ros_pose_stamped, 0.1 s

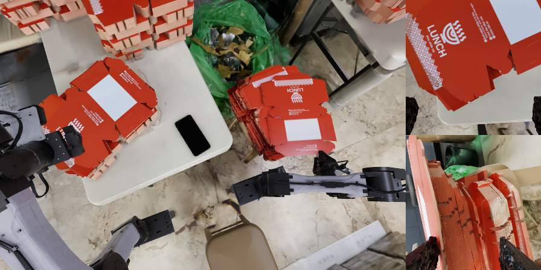R 21 -586 -15, 84 -31 -44, -41 17 -90, 50. L 279 277 471, 49 1 -87, 0 -100 0, 94. Camera 42 -11 984, 25 -9 -96, -34 -94 0
right_pose: {position: {x: 0.0212, y: -0.5856, z: -0.0146}, orientation: {x: -0.481, y: 0.699, z: -0.431, w: 0.306}}
right_gripper: {position: 0.0496}
left_pose: {position: {x: 0.2794, y: 0.2774, z: 0.4706}, orientation: {x: -0.967, y: -0.002, z: -0.255, w: 0.003}}
left_gripper: {position: 0.0940}

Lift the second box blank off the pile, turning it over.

right_pose: {position: {x: 0.0105, y: -0.5836, z: -0.0139}, orientation: {x: -0.484, y: 0.697, z: -0.432, w: 0.305}}
left_pose: {position: {x: 0.2793, y: 0.2773, z: 0.4707}, orientation: {x: -0.967, y: -0.002, z: -0.255, w: 0.002}}
